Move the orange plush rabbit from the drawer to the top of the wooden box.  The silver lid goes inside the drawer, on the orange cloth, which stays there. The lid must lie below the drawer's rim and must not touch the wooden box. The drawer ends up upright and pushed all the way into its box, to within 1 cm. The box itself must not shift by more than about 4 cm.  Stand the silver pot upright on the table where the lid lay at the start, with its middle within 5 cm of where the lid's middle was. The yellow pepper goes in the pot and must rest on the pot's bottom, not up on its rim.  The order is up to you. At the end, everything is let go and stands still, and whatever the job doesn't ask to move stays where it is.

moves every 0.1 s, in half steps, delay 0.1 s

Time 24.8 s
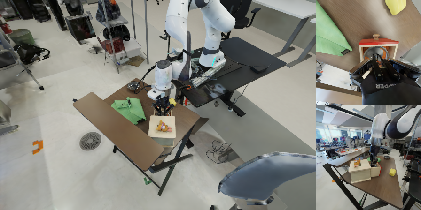C549 R506706404500599484600498490018e543572500

R502496493
R498498494
R498500494
R497500497
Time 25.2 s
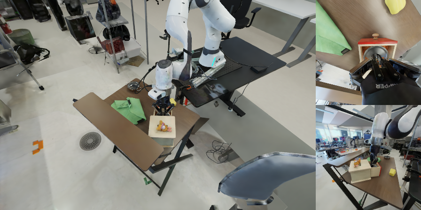C549 R506705403500599483600499491018e543572500

hold
hold
hold
hold
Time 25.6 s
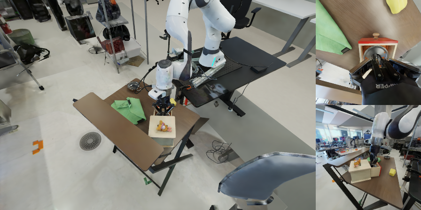C549 R506705403499599483600500492018e543572500

hold
hold
hold
hold
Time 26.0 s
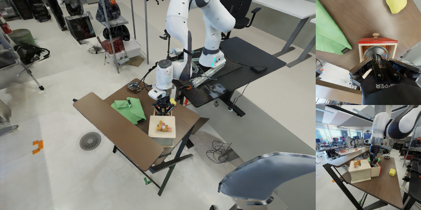C549 R506705403499599483600500492018e543572500

hold
hold
R500502500500500500532
R500502500500500500532
R500502500500500500532
